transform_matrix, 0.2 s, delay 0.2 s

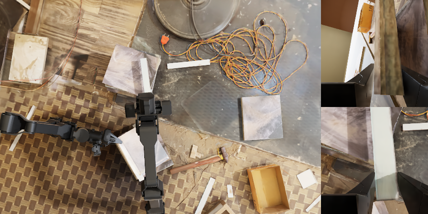R 362 23 235, 35 32 -88, 68 -73 0, 24. L 137 21 115, 39 -88 -26, -36 12 -93, 23. Camera 320 -73 1537, 4 3 -100, 63 -78 0
right matrix: 0.644 0.680 0.351 0.362 0.597 -0.734 0.324 0.023 0.478 0.001 -0.878 0.235; gripper: 0.024
left matrix: -0.847 -0.357 0.394 0.137 -0.459 0.118 -0.881 0.021 0.268 -0.926 -0.264 0.115; gripper: 0.023

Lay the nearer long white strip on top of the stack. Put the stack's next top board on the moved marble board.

right matrix: 0.579 0.749 0.323 0.341 0.661 -0.663 0.351 0.073 0.476 0.010 -0.879 0.215; gripper: 0.000
left matrix: -0.822 -0.413 0.392 0.138 -0.495 0.180 -0.850 0.020 0.281 -0.893 -0.353 0.099; gripper: 0.063
